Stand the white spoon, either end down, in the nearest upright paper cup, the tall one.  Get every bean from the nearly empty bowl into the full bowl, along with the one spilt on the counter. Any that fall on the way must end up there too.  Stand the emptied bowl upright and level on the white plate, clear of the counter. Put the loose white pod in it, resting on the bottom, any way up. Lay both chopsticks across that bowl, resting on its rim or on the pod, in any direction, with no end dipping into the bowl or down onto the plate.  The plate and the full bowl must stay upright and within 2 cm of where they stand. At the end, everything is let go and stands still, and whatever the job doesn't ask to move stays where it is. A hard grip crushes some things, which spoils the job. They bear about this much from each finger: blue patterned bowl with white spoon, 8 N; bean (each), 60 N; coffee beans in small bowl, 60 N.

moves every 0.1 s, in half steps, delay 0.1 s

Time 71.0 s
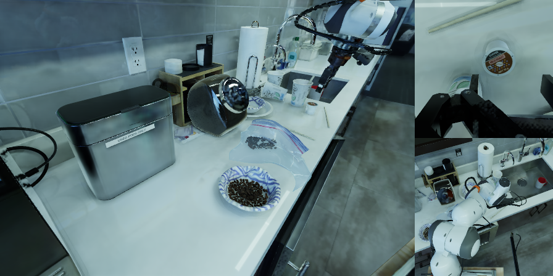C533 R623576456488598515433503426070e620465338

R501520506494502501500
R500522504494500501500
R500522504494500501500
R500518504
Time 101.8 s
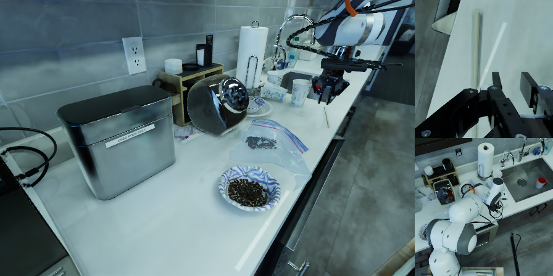C533 R624586444502600497407503536028e616467339

R542500473505502504500
R534500475507500503500
R523504477507498503500
R514510477507496503500
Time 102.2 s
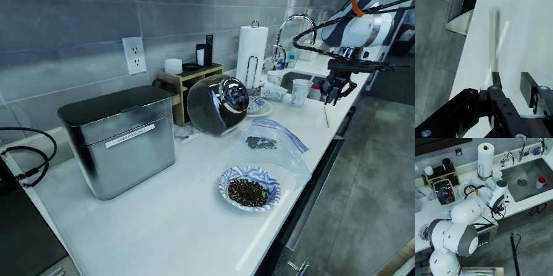C533 R630586443502600497408503540028e618466339

R511514479505496504500
R509516480505494504500
R509518483505494504500
R506514487505494504500
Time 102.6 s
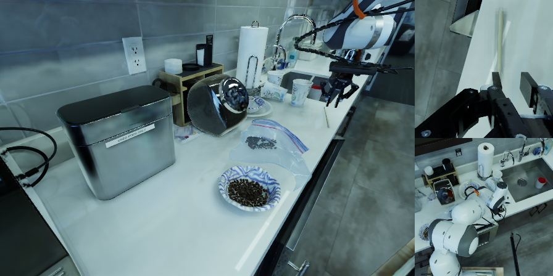C533 R632588442502600497408503540028e618466339

R504512488505496504500
R501510490506496506500
R501510490506496506500
R501508490506496506500
R499508491506496506500
